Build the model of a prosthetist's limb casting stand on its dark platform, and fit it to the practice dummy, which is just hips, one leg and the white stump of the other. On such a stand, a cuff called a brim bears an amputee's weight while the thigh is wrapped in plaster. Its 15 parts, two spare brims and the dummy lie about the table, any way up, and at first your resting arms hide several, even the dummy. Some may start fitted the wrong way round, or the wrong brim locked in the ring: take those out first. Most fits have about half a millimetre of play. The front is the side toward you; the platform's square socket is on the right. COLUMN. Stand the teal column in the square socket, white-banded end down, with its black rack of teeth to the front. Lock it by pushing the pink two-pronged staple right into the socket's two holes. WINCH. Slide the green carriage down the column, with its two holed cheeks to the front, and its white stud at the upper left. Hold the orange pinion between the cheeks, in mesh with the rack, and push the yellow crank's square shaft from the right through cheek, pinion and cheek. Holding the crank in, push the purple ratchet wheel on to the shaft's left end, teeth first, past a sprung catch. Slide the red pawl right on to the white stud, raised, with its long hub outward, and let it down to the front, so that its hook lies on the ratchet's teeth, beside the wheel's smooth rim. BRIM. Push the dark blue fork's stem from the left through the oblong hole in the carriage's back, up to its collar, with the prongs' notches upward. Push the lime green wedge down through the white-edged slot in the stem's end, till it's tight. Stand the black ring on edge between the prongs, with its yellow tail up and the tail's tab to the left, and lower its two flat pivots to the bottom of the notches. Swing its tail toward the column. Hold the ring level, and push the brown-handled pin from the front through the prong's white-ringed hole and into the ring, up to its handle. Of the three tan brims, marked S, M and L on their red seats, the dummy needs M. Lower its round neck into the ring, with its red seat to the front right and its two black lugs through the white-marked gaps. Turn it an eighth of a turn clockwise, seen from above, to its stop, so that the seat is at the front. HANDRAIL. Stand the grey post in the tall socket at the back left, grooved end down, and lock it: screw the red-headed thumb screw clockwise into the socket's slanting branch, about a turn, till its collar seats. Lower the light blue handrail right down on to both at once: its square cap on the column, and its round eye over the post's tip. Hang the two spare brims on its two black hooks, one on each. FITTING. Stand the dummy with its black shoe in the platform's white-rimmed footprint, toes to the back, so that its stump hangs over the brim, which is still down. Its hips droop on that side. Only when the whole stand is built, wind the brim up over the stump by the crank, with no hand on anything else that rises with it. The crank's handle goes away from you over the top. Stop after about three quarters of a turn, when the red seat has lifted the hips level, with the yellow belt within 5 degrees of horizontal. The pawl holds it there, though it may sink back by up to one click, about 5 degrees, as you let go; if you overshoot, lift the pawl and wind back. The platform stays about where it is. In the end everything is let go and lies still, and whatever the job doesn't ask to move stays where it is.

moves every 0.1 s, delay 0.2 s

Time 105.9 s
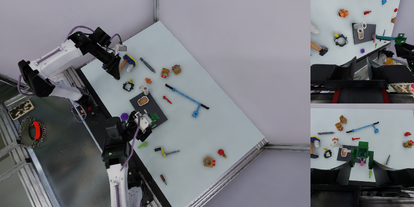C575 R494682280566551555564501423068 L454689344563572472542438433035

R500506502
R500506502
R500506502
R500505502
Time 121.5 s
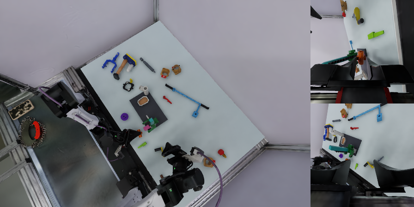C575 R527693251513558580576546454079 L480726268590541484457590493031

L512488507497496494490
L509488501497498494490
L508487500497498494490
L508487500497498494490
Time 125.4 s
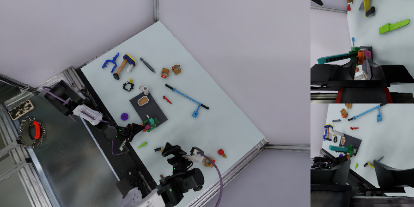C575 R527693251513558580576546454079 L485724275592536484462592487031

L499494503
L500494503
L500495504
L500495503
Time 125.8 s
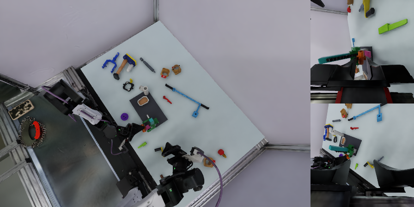C575 R527693251513558580576546454079 L484724274592536482462592488031

L500495503
L500496503
L500498503
L500499503
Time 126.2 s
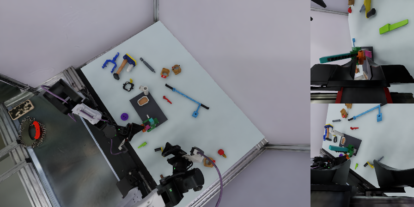C575 R527693251513558580576546454079 L484723274592535481463592487031

L500501503
L500501503
L500501503
L500501503
L500501503
L500501503
L500501503
L500501502
L500501502
L500501502
L500501502
L500501502
L500501502
L500501502
L500501502
L500501502
L501500503
L502500503500497500490
L503500503500496500490
L503500503500494500490
L504500503500493500490
L505500504500491500490
L506500504501490500490
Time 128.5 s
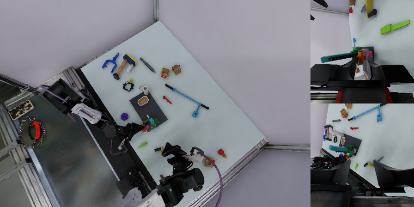C575 R527693251513558580576546454079 L484722275592534481463592486031

L505502504501490501490
L505505504502490502490
L504506503502491502490
L503507503502493502490
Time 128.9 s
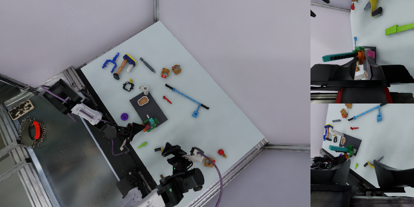C575 R527693251513558580576546454079 L486720275594532486466592483031

L501508502502494502490
L500508502502496503490
L499508502502496503490
L499508501502497503490
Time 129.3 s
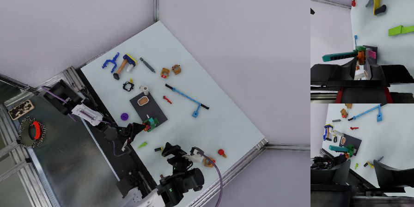C575 R527693251513558580576546454079 L487720275594532490467593482031

L499508501502497503490
L499508501502498503490
L498507501
L497506501
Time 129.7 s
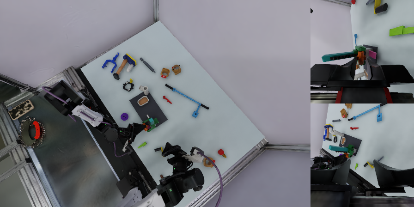C575 R527693251513558580576546454079 L487720276594532493467593482031

L497506500
L497506501
L498506500501499502490
L500506500501498502490
L501506500501496502490
L502506500501496502490
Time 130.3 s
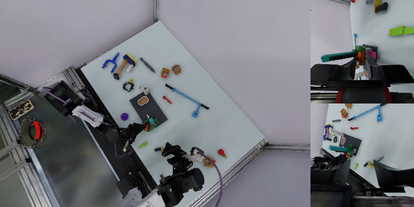C575 R527693251513558580576546454079 L487721276594533495467592481031

L502504500500496501490
L503502500500496501490
L503501500499496501490
L504501500499496500490
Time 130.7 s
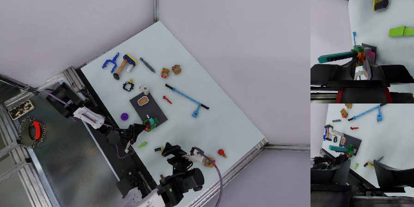C575 R527693251513558580576546454079 L488722276594534499466592481031

L503500500
L502499499
hold
L501498499
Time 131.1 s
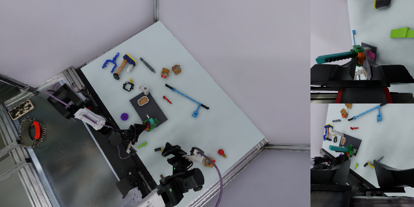C575 R527693251513558580576546454079 L489723276594535503466592480031

L501498499
L501499499
L501499499
hold
L501499499
L501499499
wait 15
L501498499500502500490
L501497500
L502497500500503499490
L503497501500504499490
L503497501500504499490
L503498501500504500490
L502500500501504501490
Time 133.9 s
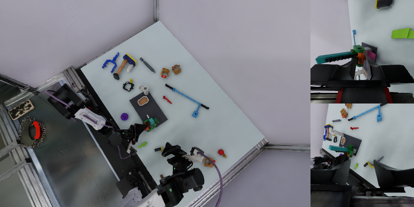C575 R527693251513558580576546454079 L490722277594534503468592478031

L502501500501504501490
L501500500501504501490
L501500499501504501490
L500500499501504501490
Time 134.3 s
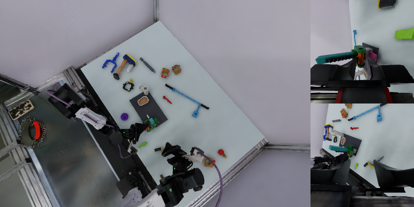C575 R527693251513558580576546454079 L490722277594533503468592478031

L500501499501504501490
R501510486489503499500 L500500499501504501490
R503519472478507498500 L500500499501504501490
R502518453467515500500 L500500499500503501490
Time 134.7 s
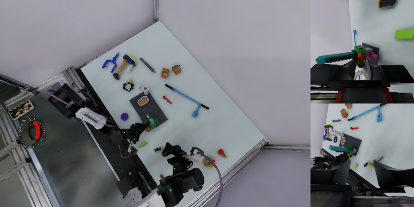C575 R527693251514559580576546454079 L491722277594534503468592479031

R501514439460521503500
R494506435460529506500
R487502434462536508500
R480503443466544507500
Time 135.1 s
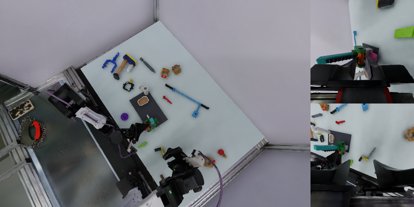C575 R529695241524576560567532433079 L491722277594534501467592481031

R476502452470549503500
R474511480479546492500
R474520501485544482500
R469537523495529476500
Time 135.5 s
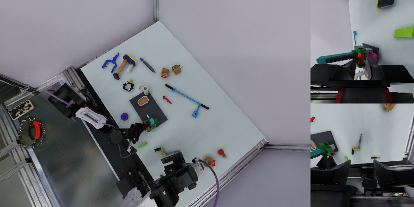C575 R524696229533591525538511408079 L491722277594534501467592481031

R468549534503517474500
R475552531508509475500
R482547529511503478500
R499538519510504483500
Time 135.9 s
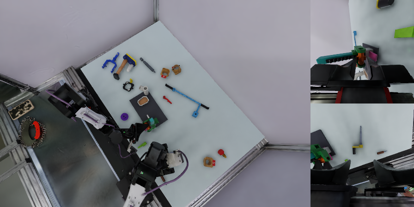C575 R509709237548587511527497404079 L491722277594534501467592481031

R512533510506505487500
R520525501502506491500
R521520495498505493500
R518511493498504494500
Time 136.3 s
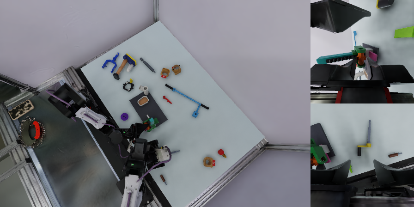C575 R504723242557581516528499404079 L491722277594534501467592481031

R513506493497502494500
R508503493496500494500
R507503492496500494500
R507503490495500494500
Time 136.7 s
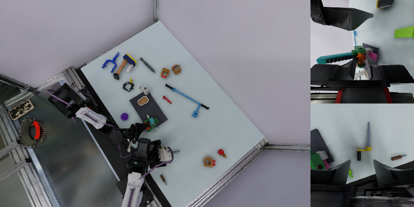C575 R507726243559580515524501403079 L491722277594534501467592481031

R507503490495500495500
R506502491495499495500
R504501494496499497500
R502501496498500498500
